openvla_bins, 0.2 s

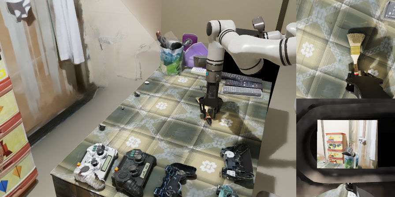R 337 -245 1336, -94 13 31, 20 -52 83, 66. L 237 62 1072, -2 92 39, 100 4 -5, 30. Camera 634, 0 -85 -52

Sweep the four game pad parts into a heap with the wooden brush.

128 128 128 128 128 128 255 128 128 128 168 130 126 117
